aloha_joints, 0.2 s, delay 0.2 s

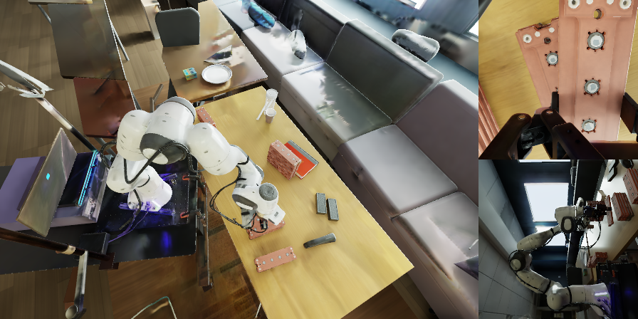R joints -12 29 -7 -126 8 157 -24, 528 -179 115, 2 0 -100, 3 100 0, 61. Camera 379 -481 1173, 6 53 -84, 100 -10 1
[-0.202, 0.513, -0.117, -2.198, 0.131, 2.737, -0.416, 0.68]

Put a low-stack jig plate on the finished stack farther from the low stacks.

[-0.336, 0.611, -0.103, -1.983, 0.094, 2.598, -0.655, 0.23]
